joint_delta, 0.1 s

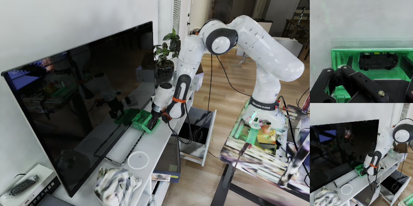R joints 37 53 -9 -117 6 185 19, 543 254 524, 26 3 -96, -12 99 0, 83. Camera 12 960 1301, 49 -67 -56, -81 -58 0

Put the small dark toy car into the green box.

R499500501500498501499458
